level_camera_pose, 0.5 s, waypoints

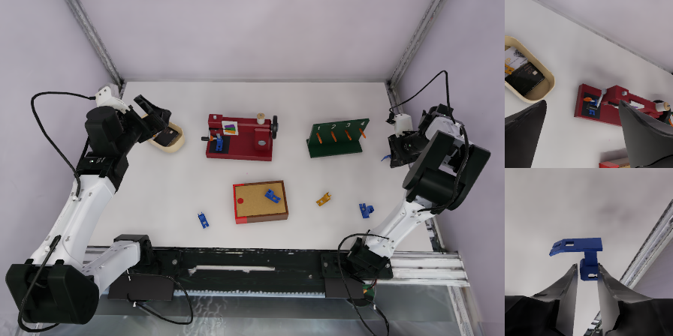R 471 816 468, -11 94 33, 94 -1 34, 19. L -285 615 497, 11 30 95, 86 -51 6, 82. Camera 874, -1 88 48, 100 1 0
R618704367489594533594499534019 L429654374511530595586449506082

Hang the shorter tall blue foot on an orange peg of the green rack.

R587690369499600507599500512000
